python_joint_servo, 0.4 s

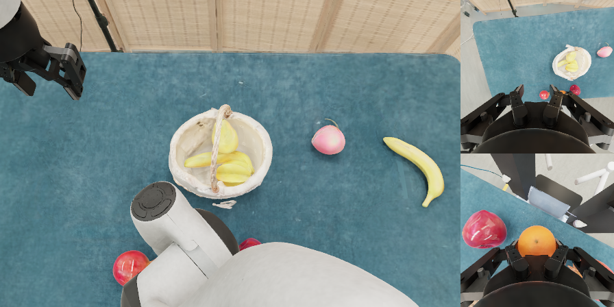R joints 18 17 26 -141 -6 140 152, 272 45 49, -25 -16 -95, -54 84 0, 73. L joints 2 -12 -2 -115 0 103 -43, 494 252 418, 0 0 -100, -2 -100 0, 59. Camera 249 -17 846, 36 2 -93, 7 -100 1
right.servo_j([0.312, 0.294, 0.459, -2.469, -0.099, 2.437, 2.645])
right.gripper.move(0.073)
left.servo_j([0.039, -0.213, -0.030, -2.014, -0.004, 1.801, -0.753])
left.gripper.move(0.059)

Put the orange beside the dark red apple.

right.servo_j([0.412, 0.321, 0.364, -2.462, -0.081, 2.472, 2.633])
right.gripper.move(0.034)
left.gripper.move(0.060)
